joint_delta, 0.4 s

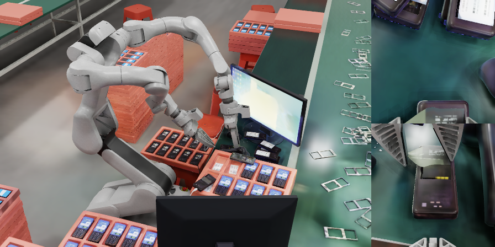R joints 20 25 -142 -99 150 51 -62, 457 172 19, 72 11 -68, 16 -99 1, 7. L joints -27 49 126 -91 -149 23 36, 584 203 25, 28 -13 -95, 15 -97 17, 50. Camera 884 -1409 1266, -28 78 -56, 94 34 0

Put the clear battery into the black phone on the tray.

R500500500500500500500493 L486510500492497511512496
